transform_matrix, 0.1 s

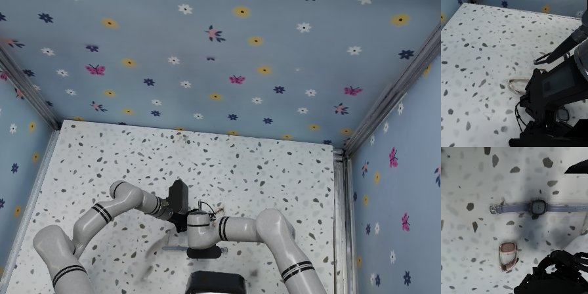R 362 59 69, 34 2 -94, -5 100 0, 5. L 329 95 80, -2 -51 -86, -99 -9 7, 13. Camera 39 3 1305, 43 1 -90, 5 -100 2
right matrix: -0.938 -0.046 0.343 0.362 -0.042 0.999 0.019 0.059 -0.344 0.003 -0.939 0.069; gripper: 0.005
left matrix: 0.112 -0.993 -0.019 0.329 -0.858 -0.088 -0.505 0.095 0.500 0.073 -0.863 0.080; gripper: 0.013

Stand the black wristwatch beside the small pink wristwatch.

right matrix: -0.938 -0.045 0.343 0.362 -0.041 0.999 0.020 0.059 -0.344 0.005 -0.939 0.069; gripper: 0.000
left matrix: 0.114 -0.993 -0.016 0.331 -0.859 -0.091 -0.504 0.101 0.499 0.071 -0.864 0.086
